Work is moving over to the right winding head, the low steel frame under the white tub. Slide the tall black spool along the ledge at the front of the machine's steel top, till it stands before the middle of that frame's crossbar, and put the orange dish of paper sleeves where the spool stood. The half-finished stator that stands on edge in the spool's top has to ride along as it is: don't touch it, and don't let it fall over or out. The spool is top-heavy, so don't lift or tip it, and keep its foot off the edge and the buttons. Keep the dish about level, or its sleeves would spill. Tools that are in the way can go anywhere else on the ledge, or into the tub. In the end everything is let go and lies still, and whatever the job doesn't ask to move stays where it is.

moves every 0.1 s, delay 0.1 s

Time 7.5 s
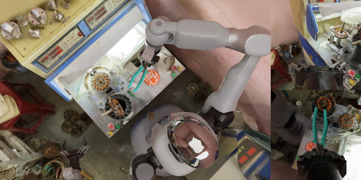C583 R513765318488598483415498553023e609685316 L417795225484559579598502518101e498755109

R486495567502517503490
R485500563501515502490
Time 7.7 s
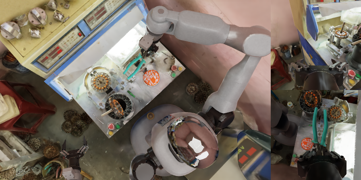C583 R511763331484598487423496564023e608685316 L417795225484559579598502518101e498755109

R485500559501514502490e476498502
R481506546501508500490e467496501
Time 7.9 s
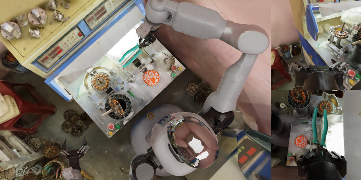C583 R508764343481598489430494571023e604685317 L417795225484559579598502518101e498755109

R479512536501503498490
R486524518502502496490
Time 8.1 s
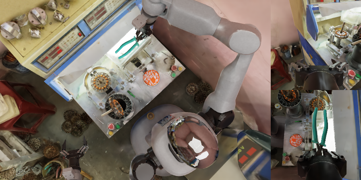C583 R503766353482598491433494574023e596685318 L417795225484559579598502518101e498755109

R496533509504502495490
R502531502503501496490
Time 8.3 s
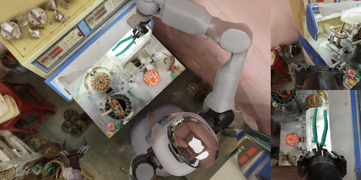C583 R501770355484598493434494575023e592686319 L417795225484559579598502518101e498755109

R503527499502500496490
R502523500502500497490e490497497
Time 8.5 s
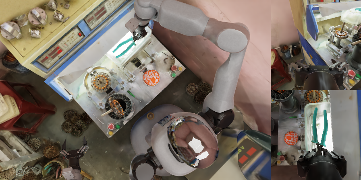C583 R501776355486599495434494575023e590686319 L417795225484559579598502518101e498755109

R501523500502500497490e488496496
R503513501501500498514
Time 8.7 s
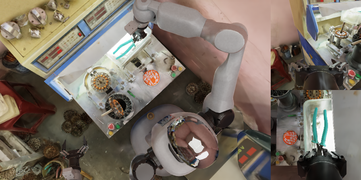C583 R501781355488599497433494574023e588686319 L417795225484559579598502518101e498755109

R502504500500501499508
R501501501500501500506
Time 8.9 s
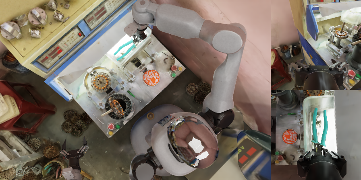C583 R502783355489599497433495574030e587686319 L417795225484559579598502518101e498755109

hold
hold
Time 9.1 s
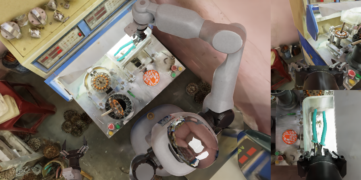C583 R502783355489599498433495574030e587686319 L417795225484559579598502518101e498755109

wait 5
R500485500498500502500
R500469499496500504500
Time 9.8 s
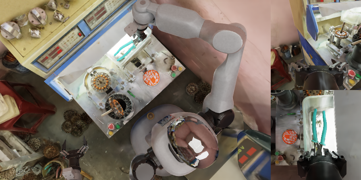C583 R503782354489599496434496575030e588685318 L417795225484559579598502518101e498755109

R502452497496497506500
R507445492495494507500
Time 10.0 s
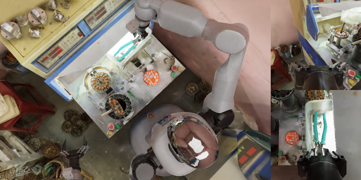C583 R503773353486599492432496574030e592684317 L417795225484559579598502518101e498755109

R523467478496486504500
R537493466498480500500e534491488
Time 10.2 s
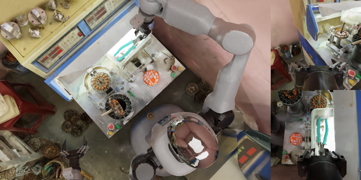C583 R507764350483598488426495568030e598683316 L417795225484559579598502518101e498755109

R535514454498474498492e527493489
R527521453499471499492
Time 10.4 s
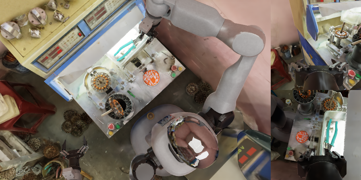C583 R513766344485598485418497557029e602682314 L417795225484559579598502518101e498755109

R512530456501471501494
R498533458502470502500
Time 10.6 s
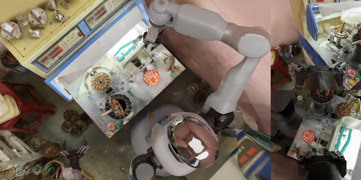C583 R517771335489598482408497539023e606682313 L417795225484559579598502518101e498755109

R487537460501469503500e483500503
R481541463501470504500e475501505
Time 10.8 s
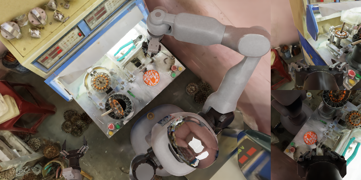C583 R515778327490598482402494517023e605682314 L417795225484559579598502518101e498755109

R481542465502471503500
R480542463502470503500
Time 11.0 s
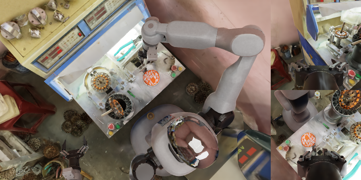C583 R509789319492598482401490490023e598683316 L417795225484559579598502518101e498755109

R478541462502470504500
R479541462501470504500
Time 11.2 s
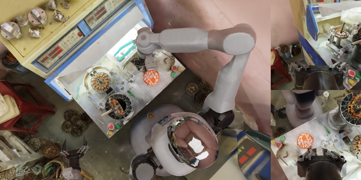C583 R504797312492598483406487468023e591685318 L417795225484559579598502518101e498755109

R479541463501470504500e467526518
R479541463501471504500e465532519
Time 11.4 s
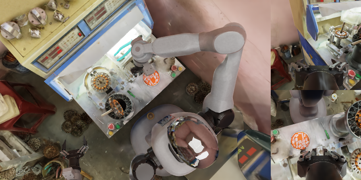C583 R500803307493598483413486453023e586688321 L417795225484559579598502518101e498755109

R481535466500475504500
R484529471500479503500
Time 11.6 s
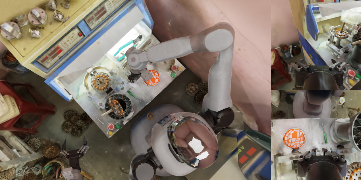C583 R495812300493598483425484436023e579694324 L417795225484559579598502518101e498755109

R491515484500489501500
R497504493e496508504
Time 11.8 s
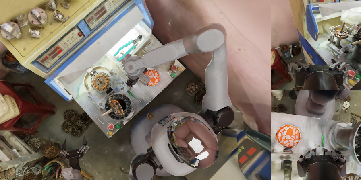C583 R493818294494598482435483426023e574698326 L417795225484559579598502518101e498755109

R498499500e502505504
R498499500
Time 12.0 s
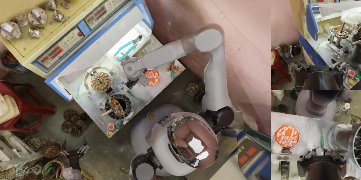C583 R492817294495598482435483426023e574699326 L417795225484559579598502518101e498755109

R498499501
R498499500
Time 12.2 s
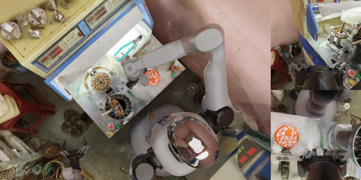C583 R492817294494598482435483426023e574700326 L417795225484559579598502518101e498755109

hold
hold
hold
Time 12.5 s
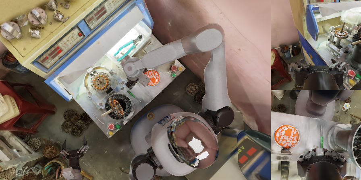C583 R492817294494598482435483426022e574700326 L417795225484559579598502518101e498755109

hold
R500511494
R500523488
R502529482499500500500
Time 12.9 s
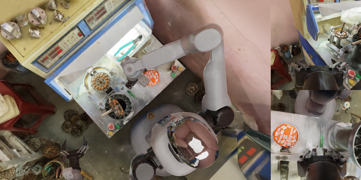C583 R491821293493598483435483426022e572702327 L417795225484559579598502518101e498755109

R502530483e490526510
R501526486e491527510
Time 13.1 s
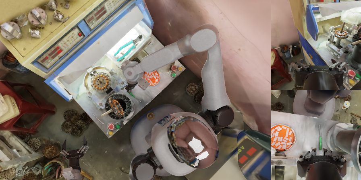C583 R491826291493598483434483427022e570705328 L417795225484559579598502518101e498755109

R498521486
R498516492
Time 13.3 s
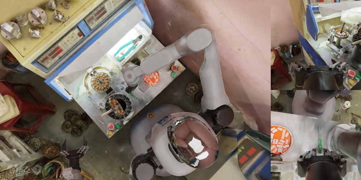C583 R491832287493598482435483426022e567710330 L417795225484559579598502518101e498755109

R499513496
R500508499e500510504
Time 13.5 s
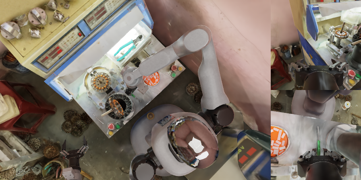C583 R490834287493598482435482426022e566712330 L417795225484559579598502518101e498755109

R501503499e502508503
R499500500499501500477
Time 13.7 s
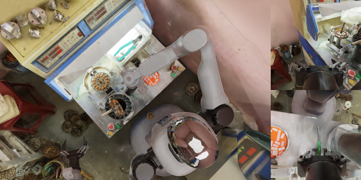C583 R490835286494598482435482426022e566714331 L417795225484559579598502518101e498755109

R500500501500500500477
R500500500500500500488
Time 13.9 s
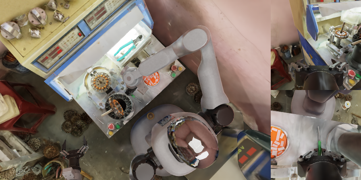C583 R490835287493598482434482427013e566715331 L417795225484559579598502518101e498755109

R501500500500500500488
R501500500500500500488
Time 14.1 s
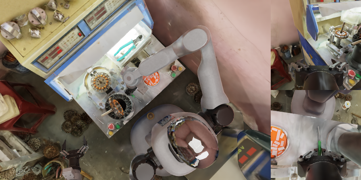C583 R490835287493598482434482427013e567714331 L417795225484559579598502518101e498755109

R506488505
R511477510501500499490
R516473516503500498490
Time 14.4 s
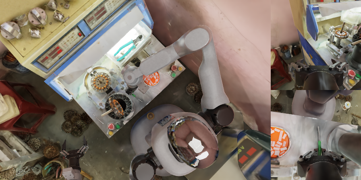C583 R492832288494598482434483427013e569713331 L417795225484559579598502518101e498755109

R520475518504500497490
R513486511
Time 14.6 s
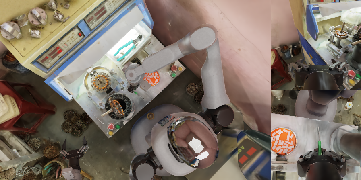C583 R496826292497599485434487426013e573708330 L417795225484559579598502518101e498755109

R504496503e506501502
R503501499e503505503
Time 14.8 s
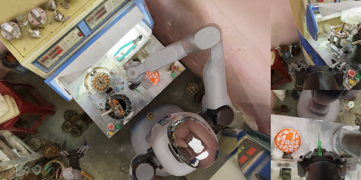C583 R497824294497599486433488426013e575707330 L417795225484559579598502518101e498755109

hold
hold
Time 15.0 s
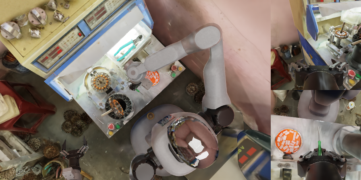C583 R498825293497599486434488426013e575708331 L417795225484559579598502518101e498755109

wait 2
R510500510500501500490
R520500521501503499490
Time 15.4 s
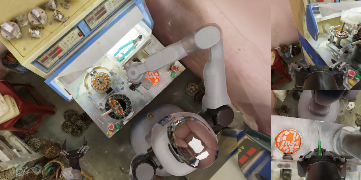C583 R498825294497599486433488426013e577708331 L417795225484559579598502518101e498755109

R532502534502506497490
R538502540502507497490
